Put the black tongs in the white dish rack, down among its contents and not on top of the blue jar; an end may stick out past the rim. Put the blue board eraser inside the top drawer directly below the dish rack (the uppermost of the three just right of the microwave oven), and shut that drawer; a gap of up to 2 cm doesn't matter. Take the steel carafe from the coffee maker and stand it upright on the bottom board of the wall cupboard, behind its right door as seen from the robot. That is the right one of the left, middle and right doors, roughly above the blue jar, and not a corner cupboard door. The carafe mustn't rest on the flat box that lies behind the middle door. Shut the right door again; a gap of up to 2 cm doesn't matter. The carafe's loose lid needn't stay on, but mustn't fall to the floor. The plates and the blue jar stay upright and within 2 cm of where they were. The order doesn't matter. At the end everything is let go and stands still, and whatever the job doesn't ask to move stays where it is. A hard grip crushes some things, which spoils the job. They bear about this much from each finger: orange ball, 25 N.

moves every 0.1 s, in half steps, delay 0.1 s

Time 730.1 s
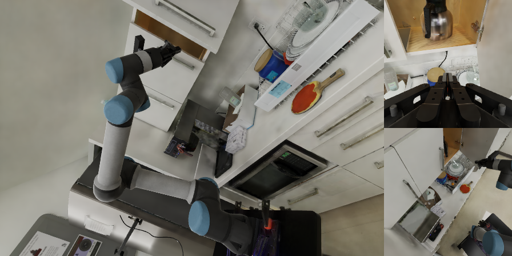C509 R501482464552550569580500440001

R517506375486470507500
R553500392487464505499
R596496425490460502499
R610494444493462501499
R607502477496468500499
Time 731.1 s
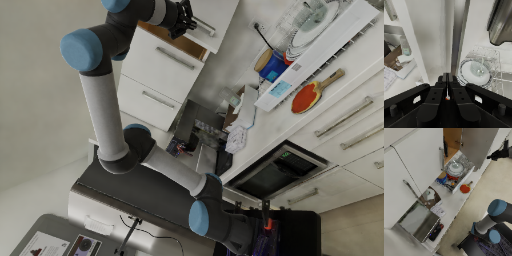C509 R526488441518561577597500477001

hold
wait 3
R487500510502502501499
R477498519503504499499
R464498535505506498499
R458496543505508498499
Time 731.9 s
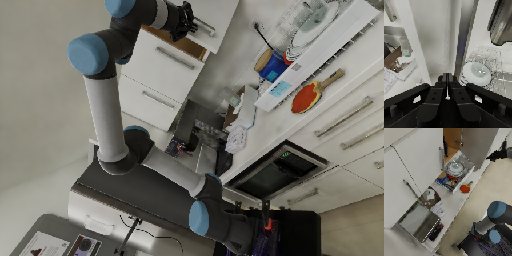C509 R524489443519560577597500476001

R448496558508512497499
R442494567508514497499
R439494579510514496499
R439494583510514498499
R444494587510516496499
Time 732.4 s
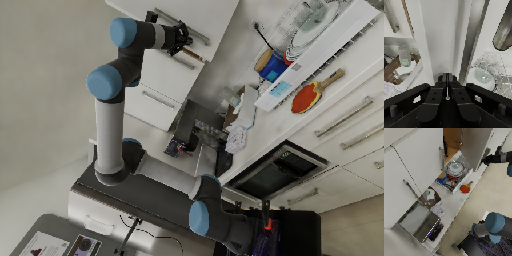C509 R513489457528555579594500466001

R450494590510516496499
R457496593509516495499
R461496594509514495499
R466496597509514495499
R471496596510514496499
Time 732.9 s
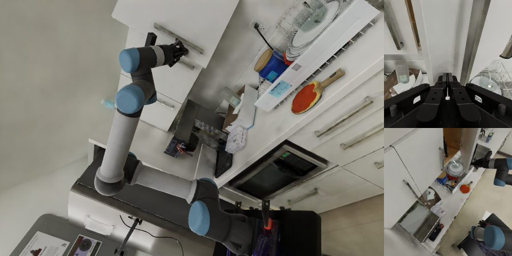C509 R503489478540548578589500455001

R476496598509516495499
R483500599509516495499
R491500600509516495499
R497502601508514497499
R504502599509514495499
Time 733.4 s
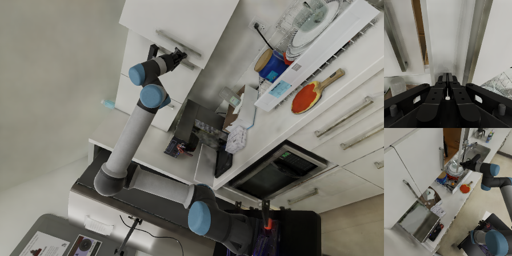C509 R499488500551541576583500444001

R509502599509514495499
R514500590509514495499
R517498585506514496499
R517498568506512496499
R515498558504510495499
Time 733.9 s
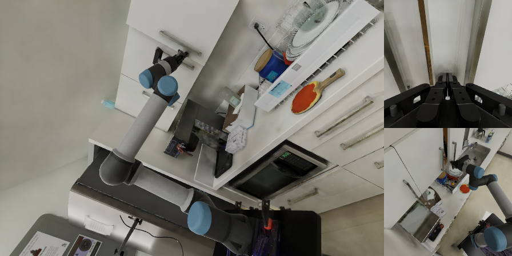C509 R502489521561535572576500435001

R513498542503506497499
R513498536503504497499
R508498518
R503496508
R499496502
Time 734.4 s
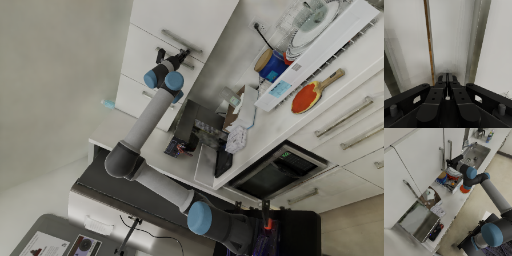C509 R504489529564532570574500432001

R500496500
hold
R500496500
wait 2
R482490480
R464482461
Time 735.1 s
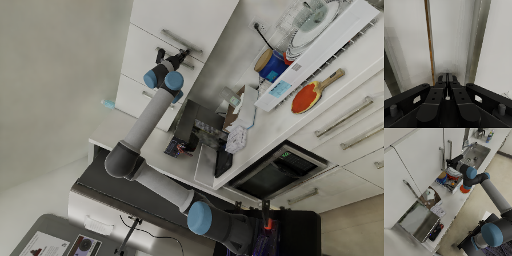C509 R504489529564531570574500432001

R444470438
R434466429
R428464423500500500540
R428466423500500500540
R428466423500500500540
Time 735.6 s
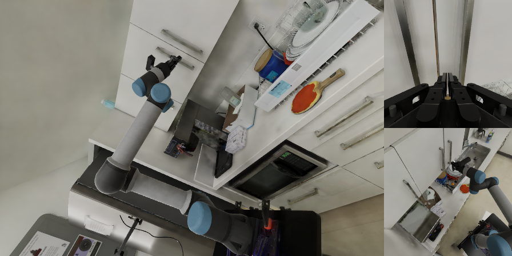C509 R489481513564531570574501432017

R428466423498500499540
R441472434498500499540
R451478445500500500540
R473488471500500500531
R488496486500500500518
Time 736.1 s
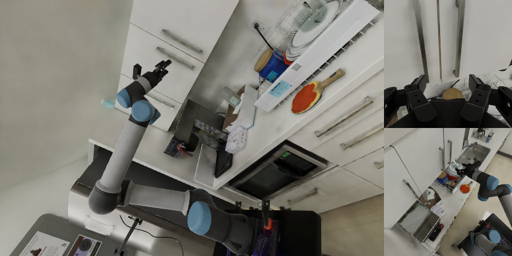C509 R478475501564531570574500432074

R500502500500500500505
hold
hold
R500504500
hold
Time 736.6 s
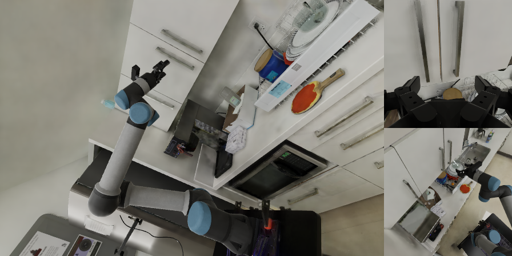C509 R477475500564531570573500432085

hold
hold
hold
hold
hold
